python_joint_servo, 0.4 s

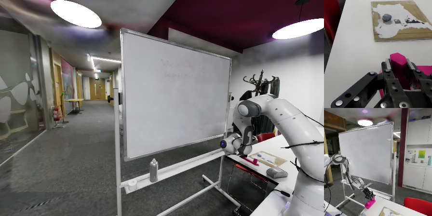R joints 2 40 -27 -123 -84 135 -24, 433 -392 69, -12 -88 -46, -99 14 1, 25. Camera -43 806 639, 86 -49 -14, -49 -87 4
arm.servo_j([0.033, 0.693, -0.467, -2.151, -1.471, 2.360, -0.425])
arm.gripper.move(0.025)

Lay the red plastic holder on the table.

arm.servo_j([0.047, 0.795, -0.470, -2.087, -1.514, 2.339, -0.355])
arm.gripper.move(0.000)
